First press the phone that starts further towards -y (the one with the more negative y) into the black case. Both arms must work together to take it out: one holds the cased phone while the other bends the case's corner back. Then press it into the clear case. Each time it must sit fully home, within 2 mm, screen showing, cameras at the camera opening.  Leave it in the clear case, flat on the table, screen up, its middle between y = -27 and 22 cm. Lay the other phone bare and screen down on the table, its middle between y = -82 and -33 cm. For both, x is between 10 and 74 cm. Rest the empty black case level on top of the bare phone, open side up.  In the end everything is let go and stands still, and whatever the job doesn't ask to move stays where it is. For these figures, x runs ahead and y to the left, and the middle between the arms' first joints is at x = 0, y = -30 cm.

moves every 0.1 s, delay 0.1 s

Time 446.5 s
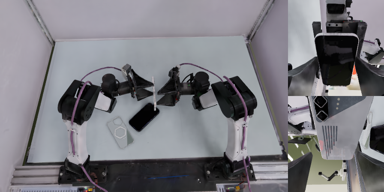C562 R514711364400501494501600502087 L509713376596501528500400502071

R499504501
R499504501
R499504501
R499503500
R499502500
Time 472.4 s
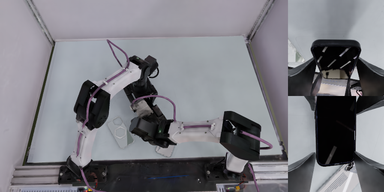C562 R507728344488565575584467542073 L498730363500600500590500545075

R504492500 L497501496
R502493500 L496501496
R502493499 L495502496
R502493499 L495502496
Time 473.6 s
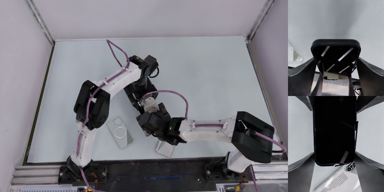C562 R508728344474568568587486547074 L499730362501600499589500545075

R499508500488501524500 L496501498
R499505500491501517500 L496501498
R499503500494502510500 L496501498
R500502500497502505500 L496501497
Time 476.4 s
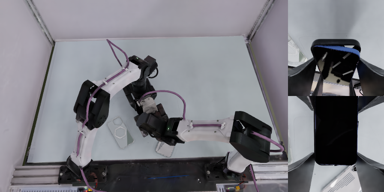C562 R505728343478569569588484544074 L497731362498600498591503541075

R508496504507500487490 L505500500500497498490
R507497503506499488490 L505500500500497498490
R507499503503499494490 L505500501500497498490
R507500503501499499490 L504500501
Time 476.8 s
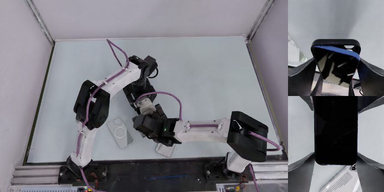C562 R505727343480568571587479544074 L497731362498600498591503542075

R507502503498500505490 L504500501
R507504503496500510490 L504500500
R505504502495500509490 L503500500
R503503501496501507490 L502500500
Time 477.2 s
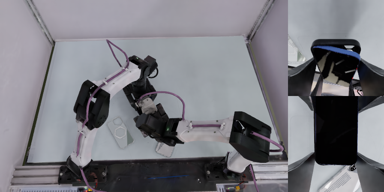C562 R506728343477568570587482546074 L497731362499600498590502544075

R501502501498501504515
R501501500499501504515
R501501500499501504514
R498500499499501504500 L502499501
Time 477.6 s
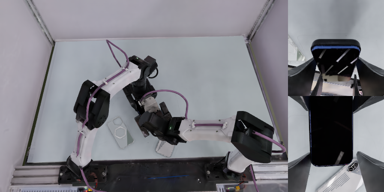C562 R508728344477569569588484546088 L497731362499600498589502545075

R496499499499500504500 L502499502
R496499499499500503500 L501499502
R496499499499500503500 L501499502
R500487491 L501500502
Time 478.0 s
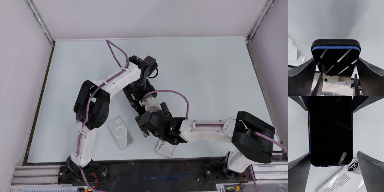C562 R508728344476569569588485545088 L497731361499600497589502545075

R504474483 L502500502
R508464475 L502500502
R508468478 L500500502
R519477484497502497500 L500500503
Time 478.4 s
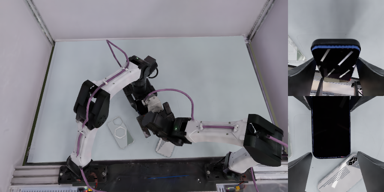C562 R510720339472568568588491546088 L497731361499600497590502544075

R531485491493504495500 L500500503
R539487493490506494500 L501500502
R544489497488506496500 L501500502
R545495497486505496500 L501500502
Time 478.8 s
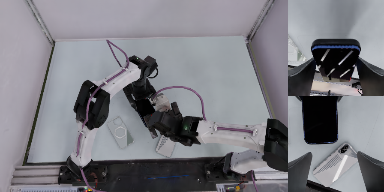C562 R520716338478572566591491540088 L497731361499600497590502543075

R546502497484504495500 L501500502
R534508494486501494500 L502500502
R535511492485500494500 L504500499501502500490
R538514492484499493500 L506499496501504500490
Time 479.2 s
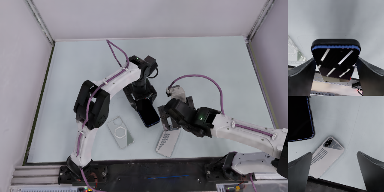C562 R531713341483578561594495533088 L497731362499600498590502543075

R546513494482500493500 L508499494501506500490
R537511493485499494500 L508499494500506500490
R534511491484497494500 L512499490500510499490
R535511490483497495500 L514499488500513499490
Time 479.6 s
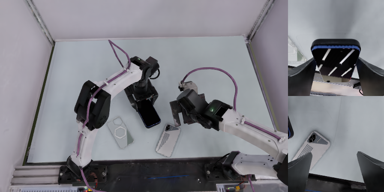C562 R543715343488584552596497526088 L498731361498600498591502541075

R542511492482498495500 L517499485500516499490
R534508492485498496500 L515499487500514499490
R531507491485496496500 L516499487500515499490
R531506492484496497500 L516499488500515499490
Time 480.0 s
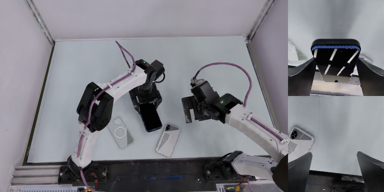C562 R557717343494591541598497521088 L502731356498600498596502528075

R539506495482498497500 L518499487500517500490
R530504496485497498500 L516499490500514499490
R527501497485496499500 L516500489499514500490
R527498499486495500500 L514502487498515501490
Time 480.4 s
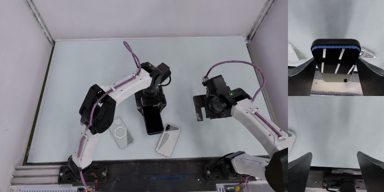C562 R569719343499595530599497515088 L507730353500600500599500516075

R535497502485497500500 L516503485498516501490
R527498501487497500500 L513503486498514501490
R512498498490494500500 L516504482498517502490
R498497497494492501500 L519504479498521502490
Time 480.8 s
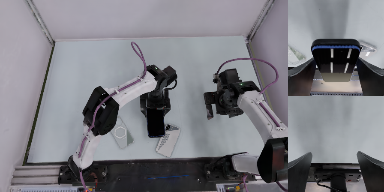C562 R581720345502598519599496510088 L511729349500600500600500501075

R493495498496492502500 L524504476498525502490
R493495500497494502500 L526504472498527502490
R493495500497494502500 L517504479498520502490
R493495500497495502500 L513503483498518502490
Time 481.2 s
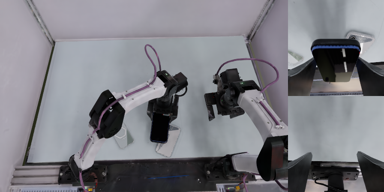C562 R580720344501598518599496512088 L518729343500600501598500481075

R494496500497496502500 L510503486498516503490
R496499499498497501500 L512503487498516502490
R498501498 L510504488498513502490
L508506486498512503490
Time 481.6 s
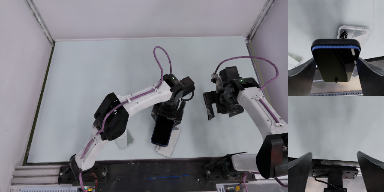C562 R579719344499599516599498516088 L522729339501600501594500466075

L507506488498510503490
L507507491498509502490
L507507491498509502490
L507507491498509502490
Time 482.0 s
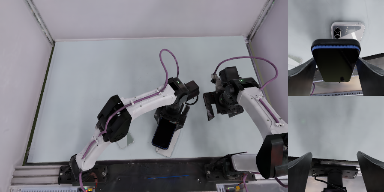C562 R579719344499599516599498517088 L524730336500600501591500459075

L508507491498509502490
L506507492498508502490
L504506493498506502490
L501505495498504502490
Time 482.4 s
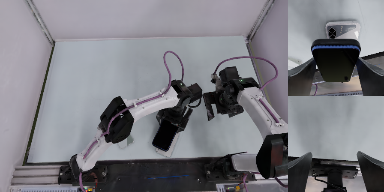C562 R579719344499599516599498517088 L526731335500600501588501453075

L501504496498502502490
L501504497498502502490
L501504497498502502490
L501504497498502502490
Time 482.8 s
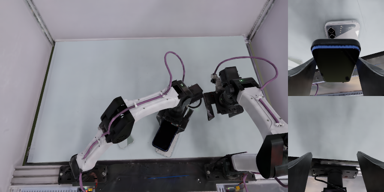C562 R579719344499599516599498517088 L526731335499600500588501452075

L500503496
L500501497
L500499498
hold
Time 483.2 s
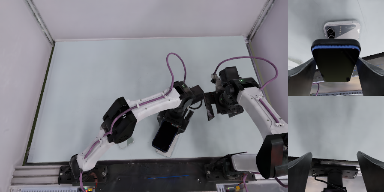C562 R579719344499599516599498517088 L526732334497600499587502451075

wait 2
L501503500501498499490
L501507500502497498490
L502515499503494497490
L502519498503493497490
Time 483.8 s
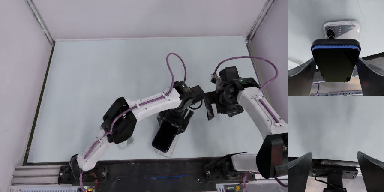C562 R579719344499599516599498517088 L526734334497600499587502451075

L504513499504492495490
L508506501505493494490
L509502502505494493490
L508498503505495493490
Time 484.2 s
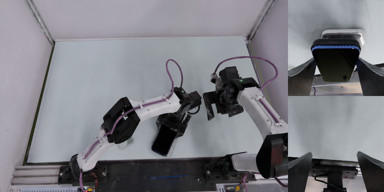C562 R579719344499599516599498517088 L526741332496600499589503455075

L506498503505496494490
L504497503504497495490
L504500503504497496490
L503502502503497496490
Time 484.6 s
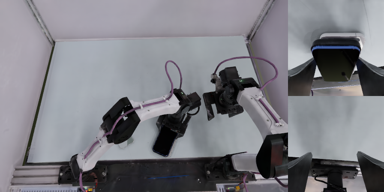C562 R579719344499599516599498517088 L526742332498600500590502456075

L503502502503497497490
L503501502503497497490
L503501502503497497490
L503501502503498497490
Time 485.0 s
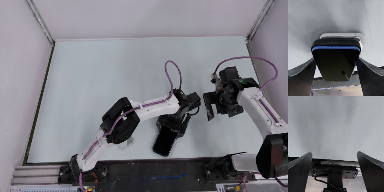C562 R579719344499599516599498517088 L526742332498600500590502456075

L502501502503498497490
L502501502503498497490
L503501502503498498490
L503501502502498499490
L502501502
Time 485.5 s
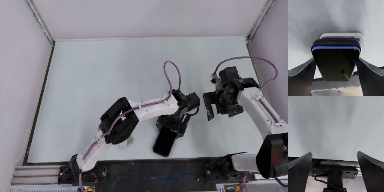C562 R579719344499599516599498517088 L526742332499600502591501458075

L502501502
L502501502
L502501502
L502501502
L502501502
L502501502
L502501502
L502501502
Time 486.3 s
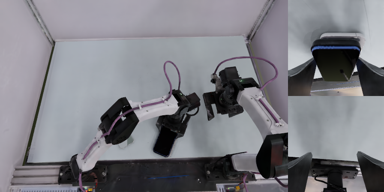C562 R579719344499599516599498517088 L526742332500600502591501459075

L502501502501500499515
L502501501501500499515
L501501501501501499513
L496499498
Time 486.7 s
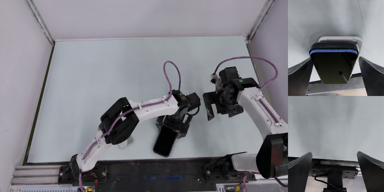C562 R579719344499599516599498517088 L528743334503600504591499459088

L493498497499501503500
L492497497498501503500
L493497497498501503500
L494494498498501503500
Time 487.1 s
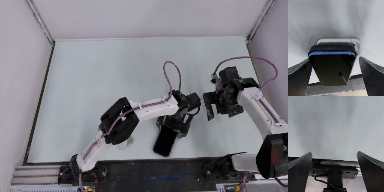C562 R579719344499599516599498517088 L528743334503600504591499459088

L496491499498500503500
L500488501
L504486504499500501500
L504491504
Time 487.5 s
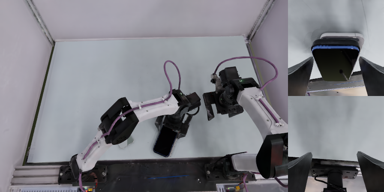C562 R579719344499599516599498517088 L527740333500600503591501459088

L502496503
L499503501
L499505501
L500505502
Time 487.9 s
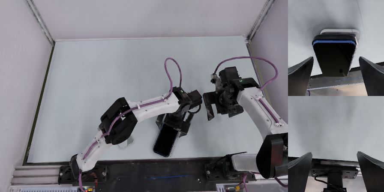C562 R579719344499599516599498517088 L527738333500600503591501459088

L501505502
L501505502
L501505502
L500503501
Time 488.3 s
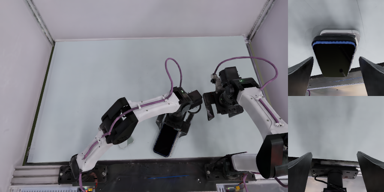C562 R579719344499599516599498517088 L528739333500600502591501459088

hold
hold
hold
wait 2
L501499500500500499470
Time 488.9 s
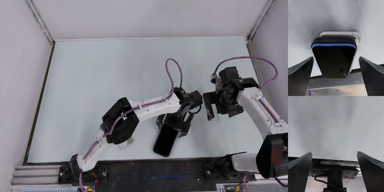C562 R579719344499599516599498517088 L528740333499600502591502459088

L501499500500500499470
L500499500500500500478
L501499500500500499488
L501499500500500499488
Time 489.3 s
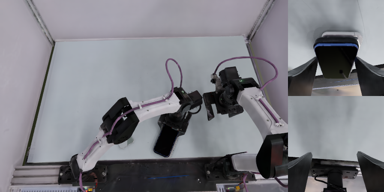C562 R579719344499599516599498517088 L527740333499600502591502458071

L501499500500500499488
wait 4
L499495499
L499491499
L498476500
L498462501500499499490
L484459501501492498490
L468463500501486498490
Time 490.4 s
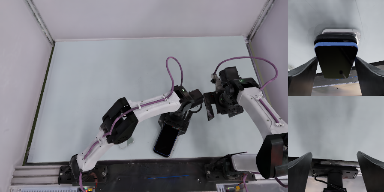C562 R579719344499599516599498517088 L528736334500600503591501458071

L462472499500484499490
L460478501501480497490
L463486503503478495490
L467494501502480496490
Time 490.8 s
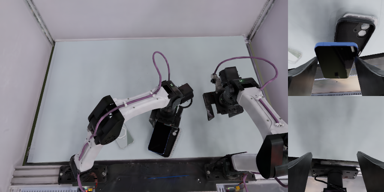C562 R579719344499599516599498517088 L517729333500600502596501471071

L466495502503479495490
L468494505504478494490
L471496504504480494490
L468494504503479494490
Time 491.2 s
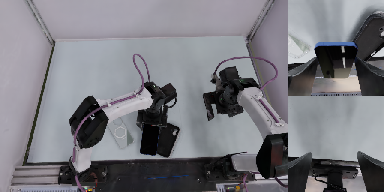C562 R579719344499599516599498517088 L504729332500600503599500489071

L467495505504478494490
L471498504503480495490
L468497504503479495490
L466498504503478495490
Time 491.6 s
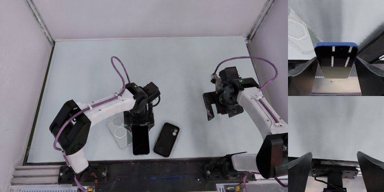C562 R579719344499599516599498517088 L492728333503600505599497510071

L469499503503480495490
L468498503503480496490
L472498504503482496490
L473501503502483496490
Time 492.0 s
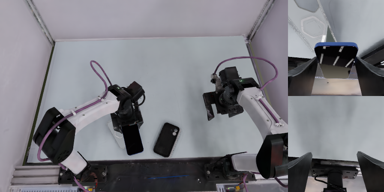C562 R579719344499599516599498517088 L482728333504600508596494526071

L478501502502485497490
L483502502502488497490
L488503502502490497490
L489504502501491498490
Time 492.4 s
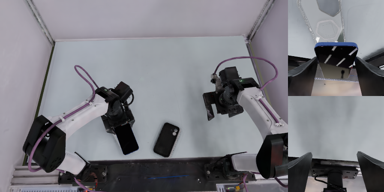C562 R579719344499599516599498517088 L474728333505599510592491539071

L490504502501491498490
L492504502501492498490
L492504502501493498490
L492503502501493498490
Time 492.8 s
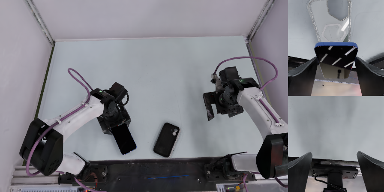C562 R579719344499599516599498517088 L470730333505599510589491545071

L492503502501493498490
L495502501501495498490
L498501501501496498490
L501501501501497498490
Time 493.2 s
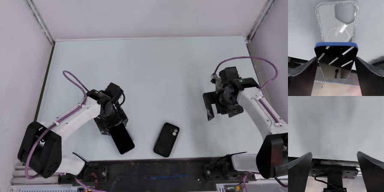C562 R579719344499599516599498517088 L468730333505599511587491548071

L502501501501497498490
L501501500501497498490
L501501500501498498490
hold
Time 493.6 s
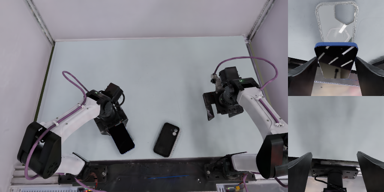C562 R579719344499599516599498517088 L468730333505599512587490549071

hold
hold
hold
hold
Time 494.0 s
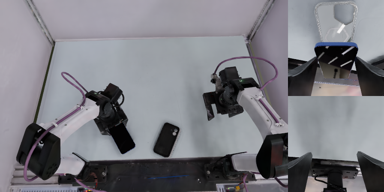C562 R579719344499599516599498517088 L468730334507599513586488549071

L499501505
L499502511
L498505522501500499490
L499507531
L501507538502503498490
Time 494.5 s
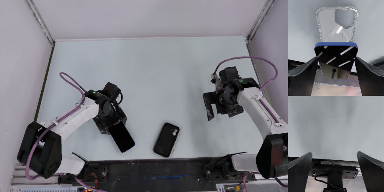C562 R579719344499599516599498517088 L466732337506599511584489553071

L503504543504504497490
L505500534505505497490
L505500531504505498490
L504500528503505498490
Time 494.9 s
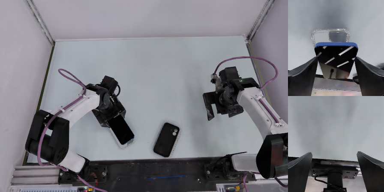C562 R579719344499599516599498517088 L466734345508599513584487553071

L504501529503504498490
L503501524503504498490
L503501512502504499490
L503501503502504500490
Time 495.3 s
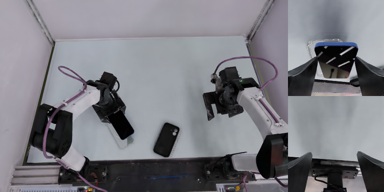C562 R579719344499599516599498517088 L466736351509599514584485552071

L502503499501504500490
L502503499501503500490
L501504496500503500490
L501504494500503501490
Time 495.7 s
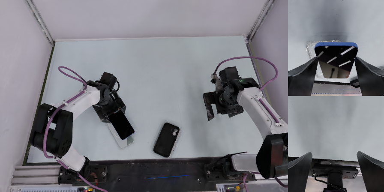C562 R579719344499599516599498517088 L466736351510598514584484552071

L501504493501503501490
L501504492501503501490
L501501495502503500490
L503498499502503500490
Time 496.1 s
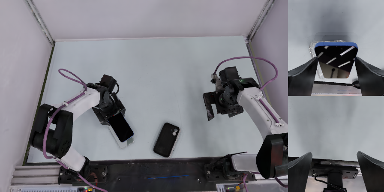C562 R579719344499599516599498517088 L465739348509599513584486552071

L504497501502503500490
L504498501502503500490
L503498501502503500490
L503498501502503500490
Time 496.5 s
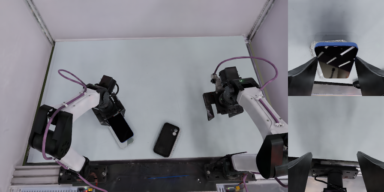C562 R579719344499599516599498517088 L465739348509599514584485552071

L503498500
L502498500
hold
hold
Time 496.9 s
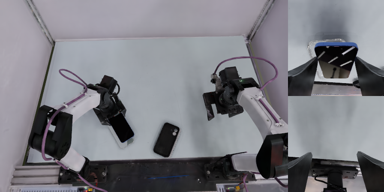C562 R579719344499599516599499517088 L466738348510598515585484550071

hold
L499501498
L499503495
L499503494499499501490
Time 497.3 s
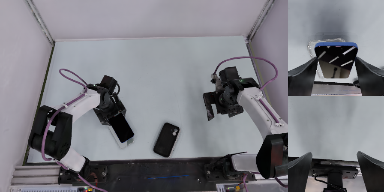C562 R579719344499599516599499517088 L466738348510598515585484549071

L499505492
L499505492
L498505491
L498504494
